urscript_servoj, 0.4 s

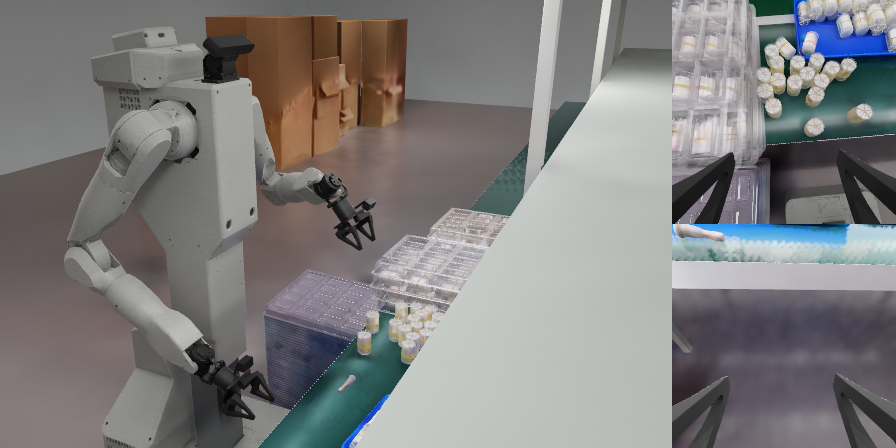R joints 36 -5 0 95 -5 8 -2, 347 -261 -53, 92 -3 -39, -3 -100 1, 90. L joints -12 40 -13 -136 79 54 -59, 437 219 254, 65 -6 -76, -10 -100 -1, 86. Torso joints -250. Base. Camera 1110 -1407 955, -40 85 -34, 90 43 0
servoj([0.6317, -0.0920, -0.0036, 1.6639, -0.0945, 0.1329, -0.0385]) # right
rq_move(1) # right
servoj([-0.2070, 0.7054, -0.2262, -2.3695, 1.3836, 0.9454, -1.0327]) # left
rq_move(11) # left
set_torso([-0.250])
set_base([0.000, 0.000, 0.0000])

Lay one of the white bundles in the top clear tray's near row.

servoj([0.5856, -0.0919, 0.0016, 1.5444, -0.0945, 0.2055, -0.0342]) # right
rq_move(2) # right
servoj([-0.0539, 0.7670, -0.4427, -2.2033, 1.4813, 0.9454, -1.0341]) # left
rq_move(24) # left
set_torso([-0.210])
set_base([0.000, 0.000, 0.0004])
